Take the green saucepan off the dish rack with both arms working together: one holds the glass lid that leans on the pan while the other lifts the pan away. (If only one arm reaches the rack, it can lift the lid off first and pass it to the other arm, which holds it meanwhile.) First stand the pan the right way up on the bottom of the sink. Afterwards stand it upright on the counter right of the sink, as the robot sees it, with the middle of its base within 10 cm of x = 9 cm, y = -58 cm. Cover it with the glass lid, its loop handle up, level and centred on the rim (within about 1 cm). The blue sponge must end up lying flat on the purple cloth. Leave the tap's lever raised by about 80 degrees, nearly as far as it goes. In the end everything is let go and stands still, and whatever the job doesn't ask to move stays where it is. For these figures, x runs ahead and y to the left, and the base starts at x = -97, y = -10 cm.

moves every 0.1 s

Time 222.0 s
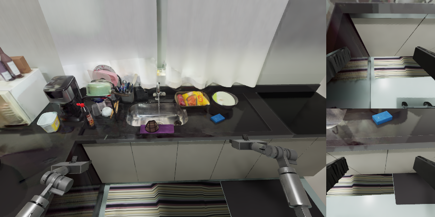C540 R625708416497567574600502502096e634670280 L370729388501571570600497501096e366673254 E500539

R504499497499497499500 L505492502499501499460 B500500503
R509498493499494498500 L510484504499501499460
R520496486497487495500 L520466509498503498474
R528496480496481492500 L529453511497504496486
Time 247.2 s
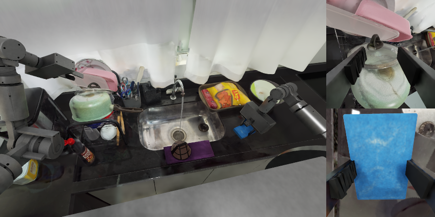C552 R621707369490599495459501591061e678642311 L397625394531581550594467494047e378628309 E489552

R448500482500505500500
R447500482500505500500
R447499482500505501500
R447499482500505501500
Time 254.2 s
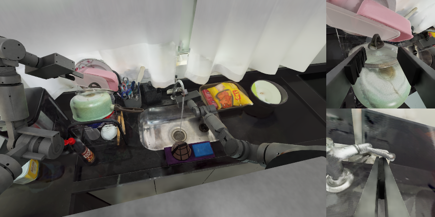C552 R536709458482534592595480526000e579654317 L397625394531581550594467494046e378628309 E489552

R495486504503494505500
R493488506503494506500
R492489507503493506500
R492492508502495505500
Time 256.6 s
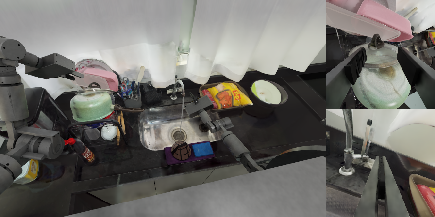C552 R547694436470504595588463529010e604668293 L397625394531581550594467494046e378628309 E489552

R507475453515495487540
R502470453515494486540
R500468453515493485520
R499467453515493485506
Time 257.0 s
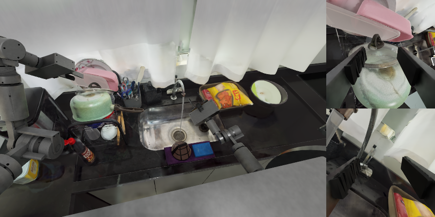C552 R548680416461489591575439525060e615669276 L397625394531581550594467494046e378628309 E489552

R499467453515493485500
R494469455513493486500
R489472457512493487500
R474479461510492490500
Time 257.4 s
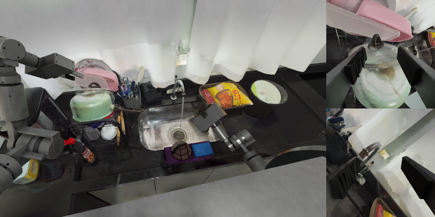C552 R546667399450481584560422518060e626668266 L397625394531581550594467494046e378628309 E489552

R462486466507493493500
R453489470505493496500
R447492472503493497500
R445493473503493497500
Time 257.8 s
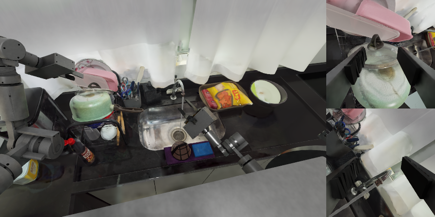C552 R527663385439479577552416518060e623668263 L397625394531581550594467494046e378628309 E489552

R444492472504493497500
R445492473503493497500 L500504502
R445492473503493497500 L501508504
R445491472504493497500 L503516508
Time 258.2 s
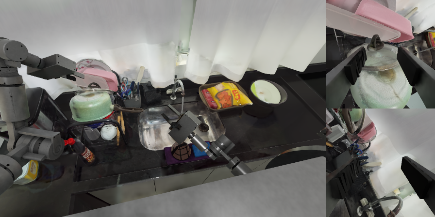C552 R500659371430478568545412518060e613669265 L398627395531581550594467494046e378629308 E489552

R444491472503493498500 L504522512
R447494478503494497500 L504525513
R450496483503494496500 L504526513499501500500
R456500495502494494500e489503535 L504526513
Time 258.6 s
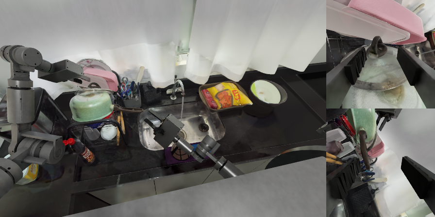C552 R481658363423479561539410518060e604669268 L399636401531581550594467494046e378632306 E489552

R461503506501495492500e495503548 L504525513
R464505512501495491500 L503519509
R465506514501495492500 L502513505
R467505515501495492500 L501506503
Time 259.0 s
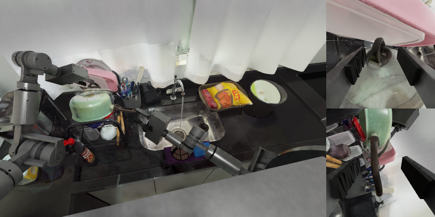C552 R463661367416490554524405521060e601669293 L400644405532581549594467494046e378633305 E489552

R469505514501496492500
R478503510501497494500
R486501506501498497500
R494501503
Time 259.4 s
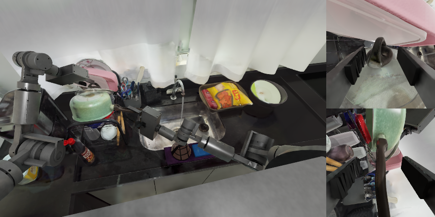C552 R455662371414496551517403520060e598666308 L400645405531581549594467494046e378633305 E489552

hold
hold
hold
R495500503 L502505502
R491500506 L503510505
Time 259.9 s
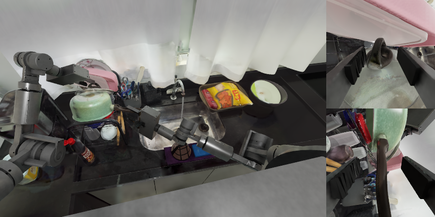C552 R454663371414496551516403520060e597665308 L401645406532581549594467494046e379633305 E489552

R485500510 L505516509499501500500
R481500513 L506521511
R484499510 L505517509
R488499507 L504513506500500501500
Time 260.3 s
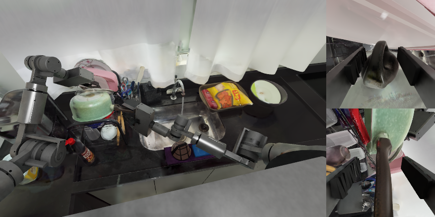C552 R446663376414496551516403520060e589663310 L403653410532581549594467493046e379633305 E489552

R494500504 L502507503
L501502500
R500500500500500501460 L500500500500500500460
R500500500500500501460 L500500500500500500460
